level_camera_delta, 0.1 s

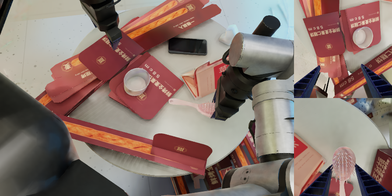R 199 674 281, -4 100 0, -20 -1 -98, 52. L -118 540 449, 4 100 5, 58 2 -82, 95. Camera 765, 0 90 43, 100 0 0

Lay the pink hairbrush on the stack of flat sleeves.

R500500500500500500493 L497495502500500499501
